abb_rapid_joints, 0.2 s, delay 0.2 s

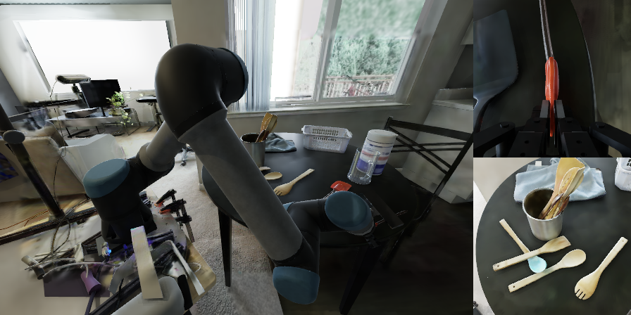R joints -247 -43 97 -173 -51 -21, 548 -546 37, 72 -10 -69, -44 -83 -34, 3. Camera 3 -568 496, 59 67 -46, 74 -67 -3
MoveAbsJ [-246.8,-43.1,97.5,-172.8,-51.3,-20.8], vmax, fine, tool0;
g_MoveTo 3.4;

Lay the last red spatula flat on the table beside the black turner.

MoveAbsJ [-246.8,-42.9,97.5,-172.7,-51.3,-20.8], vmax, fine, tool0;
g_MoveTo 3.8;
